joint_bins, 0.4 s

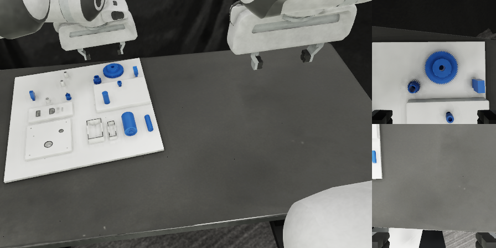R joints 0 -38 1 -158 0 120 45, 334 -242 320, 1 -2 -100, 2 -100 2, 78. L joints -7 45 -5 -87 3 132 28, 696 103 112, 0 -3 -100, 7 -100 3, 78. Camera -122 5 700, 66 -11 -75, -17 -99 0

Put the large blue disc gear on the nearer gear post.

128 128 128 128 128 128 128 255 126 149 128 155 127 122 127 254
